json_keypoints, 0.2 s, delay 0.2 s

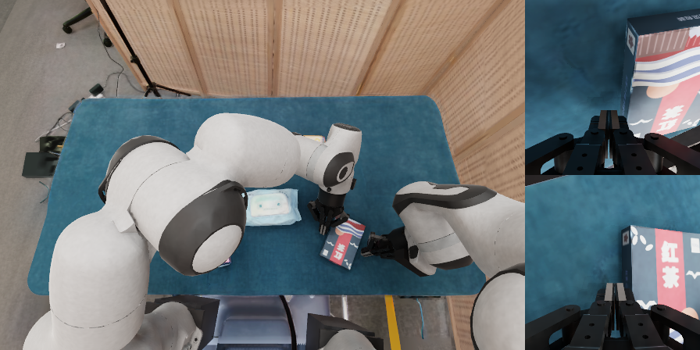R 285 -288 37, -19 49 -85, 30 85 42, 1. L 337 -157 37, -61 -1 -79, -32 -91 26, 1. Camera 156 -5 867, 37 7 -93, 14 -99 -2
{"right": {"points": [307.1, -347.0, 138.9, 281.6, -297.6, 32.0, 288.1, -279.2, 41.2]}, "left": {"points": [410.8, -155.4, 131.5, 334.0, -166.5, 39.3, 340.7, -147.3, 33.8]}}

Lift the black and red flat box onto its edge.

{"right": {"points": [311.4, -335.6, 131.3, 285.3, -285.8, 24.9, 291.3, -268.7, 33.3]}, "left": {"points": [407.8, -163.5, 123.3, 331.1, -174.1, 31.0, 337.6, -155.6, 25.8]}}
